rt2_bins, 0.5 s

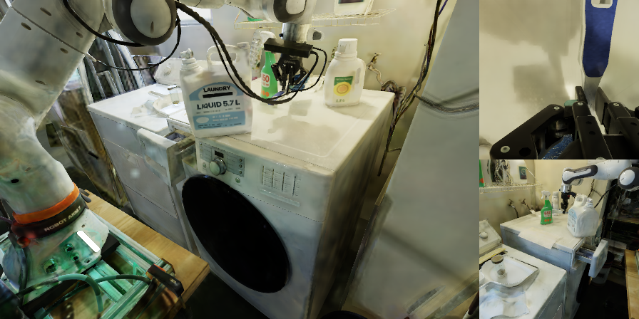R 720 -231 159, -1 15 -99, -4 99 15, 15. Camera -62 -591 413, 67 52 -53, 57 -82 -8

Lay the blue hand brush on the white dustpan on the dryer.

0 124 121 174 125 122 130 255
